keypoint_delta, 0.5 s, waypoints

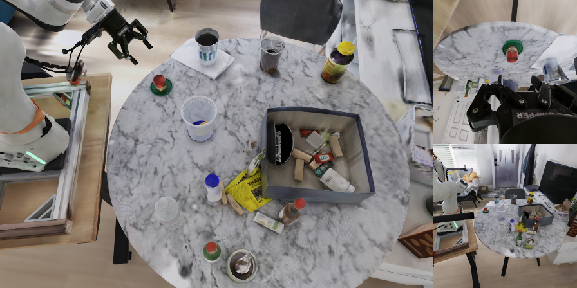R -253 730 721, 61 70 -36, 51 0 86, 81. Camera 880, 0 89 45, 100 0 0

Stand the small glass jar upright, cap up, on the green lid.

R501501500505498505500497497
